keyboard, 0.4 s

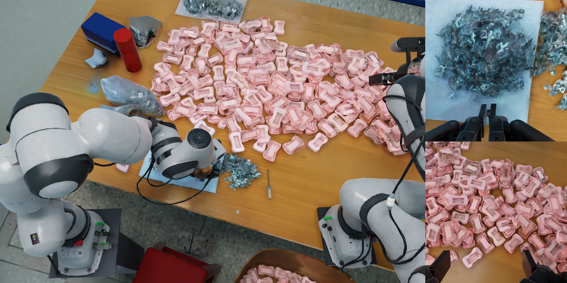R 527 817 589, -2 88 47, 100 0 4, 90. L -40 1179 406, 0 100 1, 99 0 -13, 8. Camera 1225, 0 90 43, 100 0 0

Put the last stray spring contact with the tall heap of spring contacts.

L> f4 w1 q2 x8
